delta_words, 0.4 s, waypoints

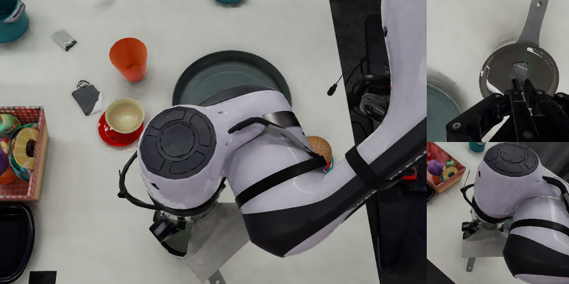R -38 699 137, -1 100 0, -75 -1 -66, 12. Camera 831, 0 93 36, 100 0 0

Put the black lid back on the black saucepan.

R left 8 down 22 near 1 tipright 1 close 12
